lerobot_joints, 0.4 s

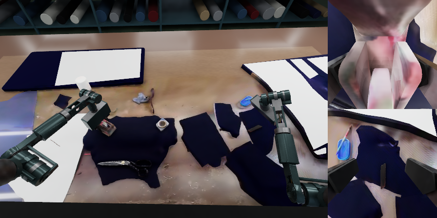R joints -73 80 95 -85 -23 81 56, 626 -557 141, 29 -54 -79, -89 -46 -1, 80. L joints -119 -83 123 -58 -22 80 -85, 611 378 33, 0 -1 -100, 88 -47 1, 62. Torso joints 259. Base. Head 0 52. Camera 111 1 844, 62 1 -79, 2 -100 0
{"right_j1.pos": -73.1, "right_j2.pos": 79.8, "right_j3.pos": 95.4, "right_j4.pos": -85.2, "right_j5.pos": -22.7, "right_j6.pos": 80.9, "right_j7.pos": 55.5, "right_grip.pos": 100, "left_j1.pos": -119.3, "left_j2.pos": -82.8, "left_j3.pos": 123.0, "left_j4.pos": -57.7, "left_j5.pos": -21.6, "left_j6.pos": 80.0, "left_j7.pos": -85.0, "left_grip.pos": 78, "t1.pos": 259.5, "forward.pos": 0.0, "left.pos": 0.0, "turn_left.pos": 0.0, "pan.pos": 0.5, "tilt.pos": 51.9}

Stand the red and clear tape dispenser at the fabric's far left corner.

{"right_j1.pos": -73.1, "right_j2.pos": 79.8, "right_j3.pos": 95.4, "right_j4.pos": -85.2, "right_j5.pos": -22.7, "right_j6.pos": 80.9, "right_j7.pos": 55.5, "right_grip.pos": 99, "left_j1.pos": -119.4, "left_j2.pos": -82.8, "left_j3.pos": 123.1, "left_j4.pos": -57.6, "left_j5.pos": -21.6, "left_j6.pos": 79.9, "left_j7.pos": -84.6, "left_grip.pos": 99, "t1.pos": 259.5, "forward.pos": 0.0, "left.pos": 0.0, "turn_left.pos": 0.0, "pan.pos": 0.5, "tilt.pos": 51.9}
